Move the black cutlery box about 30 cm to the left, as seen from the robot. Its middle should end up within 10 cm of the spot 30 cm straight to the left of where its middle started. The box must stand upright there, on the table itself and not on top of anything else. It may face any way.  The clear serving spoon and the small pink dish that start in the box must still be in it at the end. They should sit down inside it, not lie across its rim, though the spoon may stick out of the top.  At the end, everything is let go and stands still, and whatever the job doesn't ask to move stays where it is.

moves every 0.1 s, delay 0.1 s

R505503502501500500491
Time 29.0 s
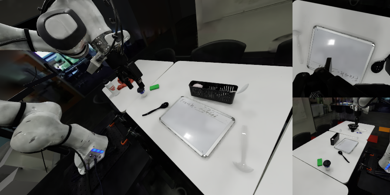C539 R468560330513597481426523563087e357458295

R511506504502500499491
R524512508504500499487
R535518512506500498495
R536518512506500499500
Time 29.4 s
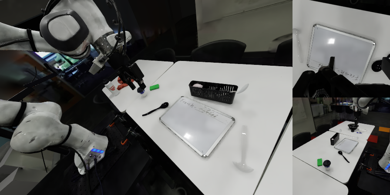C539 R470561331514597482426522563075e359458296

R540520513507500499493
R543521515508499498493
R546522516508499498495
R548523517508499498494
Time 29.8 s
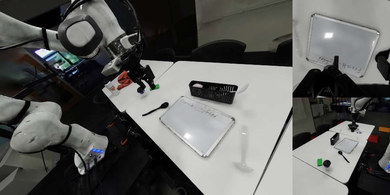C539 R480567334516598489426519565066e368457301

R549523517508499498494
R549523517507499497495
R550523517507499497494
R550523517507499497494
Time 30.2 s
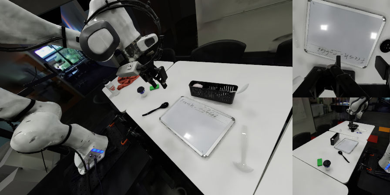C539 R494575339518598497427515566060e381459308

R550523517507499497493
R551523516507499497492
R551524515507499497493
R551523513507499497494
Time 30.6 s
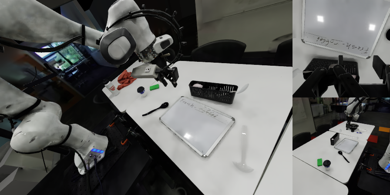C539 R504581344519598504427512567049e391462314

R552524513507499496493
R552524514507499496493
R551523515507499496495
R551523516508499496500
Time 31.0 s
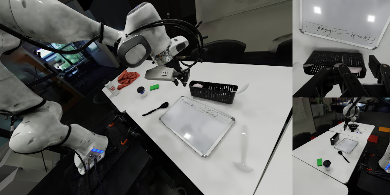C539 R518588348521597512427508568039e404469320

R552523516508499496500
R552523516508499496500
R552524516508499496500
R553524516508499496500
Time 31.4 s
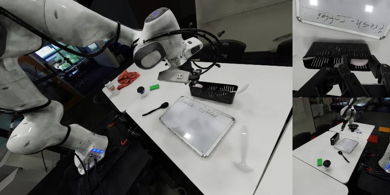C539 R530595352523595519427504568040e414477322

R552523516508499496500
R550522515508499496500
R545519514507500496500
R540516512506500496500
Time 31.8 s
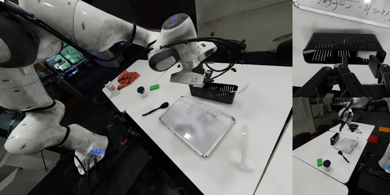C539 R541601355525594525427502568040e423485322

R534512511505500496500
R528509510505499497500
R523506508504499497500
R519505506504499498500
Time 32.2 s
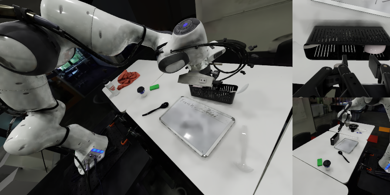C539 R549605358527592528427500568040e429493322

R517504505503500498500
R515503505
R514503505
R513504505
